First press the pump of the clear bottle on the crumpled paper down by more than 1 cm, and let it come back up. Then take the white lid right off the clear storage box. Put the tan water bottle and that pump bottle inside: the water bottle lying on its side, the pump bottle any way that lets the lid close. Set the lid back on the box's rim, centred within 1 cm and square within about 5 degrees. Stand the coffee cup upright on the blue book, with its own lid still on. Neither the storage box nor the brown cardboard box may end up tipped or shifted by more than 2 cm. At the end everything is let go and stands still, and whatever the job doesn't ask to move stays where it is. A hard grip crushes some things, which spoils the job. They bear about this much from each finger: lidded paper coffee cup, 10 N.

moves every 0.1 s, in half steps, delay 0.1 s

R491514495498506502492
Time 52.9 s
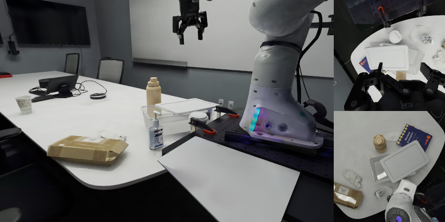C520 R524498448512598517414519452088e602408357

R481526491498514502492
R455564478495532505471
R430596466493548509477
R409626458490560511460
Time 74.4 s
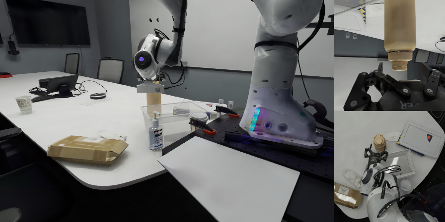C520 R479547517504540592400501504088e524423415

R495548570494498501500e495542564
R493538550494498503500
R491530535494498503500
R489520519494498503500
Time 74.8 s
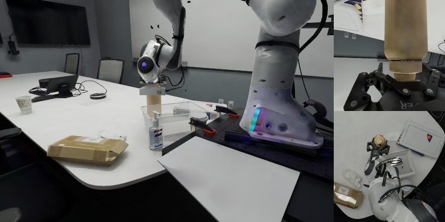C520 R480553527504540592400502504088e522429422

R489516507494500503500
R490512501494500503493
R494512499494500503493
R498510500494500503495
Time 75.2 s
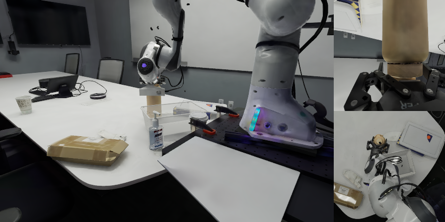C520 R479554529504540592400501504084e521430423

R498510498494500503500
R500508500
hold
hold
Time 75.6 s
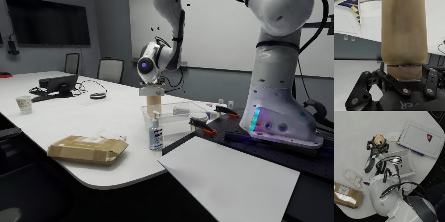C520 R478555529504542591400500504081e522431424

hold
hold
R498496498
R500496498500500498493
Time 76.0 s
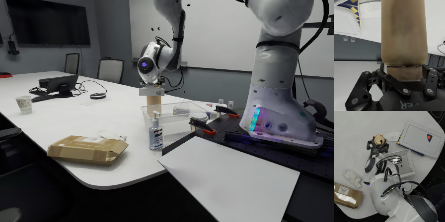C520 R478555529503543590400500504081e522431425

R500496498500500498493
R500496498500500498495
hold
hold
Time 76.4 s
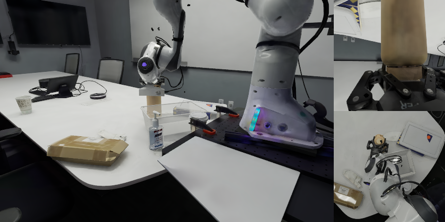C520 R478555529503543590400500504074e522431425

hold
hold
hold
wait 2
R502498498500500500460
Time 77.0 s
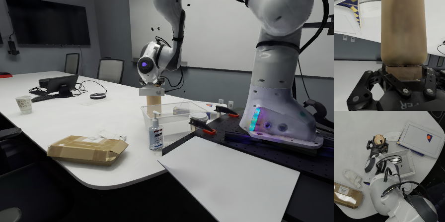C520 R478555529503543590400501503074e522431425

R502500500500502500460
R504502499500502500460e509498509
R504502499500502500460e509498509
R504502501500502500460
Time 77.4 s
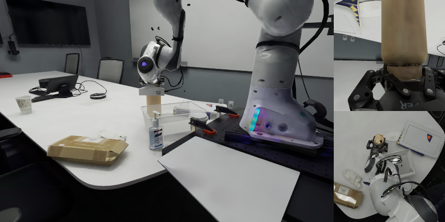C520 R478555529503542591400501503069e522430425

R504502501500502500460
R504502501
R504502501
R504502501
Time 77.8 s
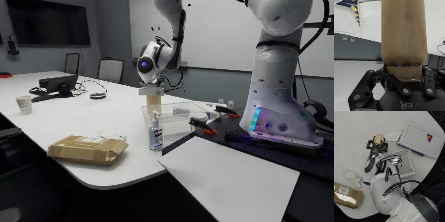C520 R478555529503542590400501503069e523430426

R504502501
R504502501
R504502501
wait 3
R504486501
R504468501
R504432499
R504396499
